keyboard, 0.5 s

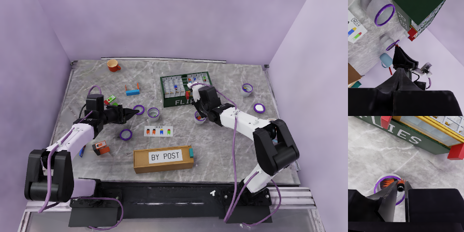R 151 869 553, -20 70 69, 82 -26 50, 13. L -149 805 494, 59 55 60, -7 -70 71, 0. Camera 965, 2 86 51, 100 -2 0

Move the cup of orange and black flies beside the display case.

R> f8 x7
